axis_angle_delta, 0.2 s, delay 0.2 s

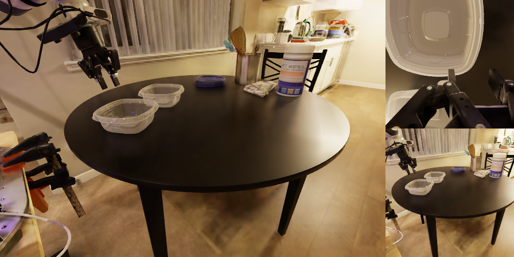R 413 88 115, 14 -21 -97, -51 82 -25, 47. Camera 198 -506 248, 62 62 -47, 70 -72 -2

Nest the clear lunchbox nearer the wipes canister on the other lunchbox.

position: 10.5 5.0 0.2; rotation: 0.09 1.00 0.02 0.5; gripper: 4.6
